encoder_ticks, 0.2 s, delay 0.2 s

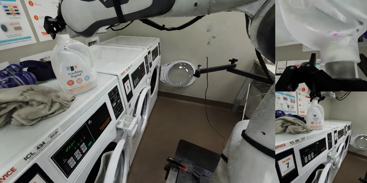R joints -8 -2 5 -100 -11 150 14, 727 -50 263, 77 -14 -62, 18 98 0, 72. Camera 189 318 349, 39 -75 -53, -89 -46 0
1960,2025,2101,905,1926,3758,2208,72

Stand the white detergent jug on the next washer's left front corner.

1960,2025,2101,906,1926,3761,2208,17
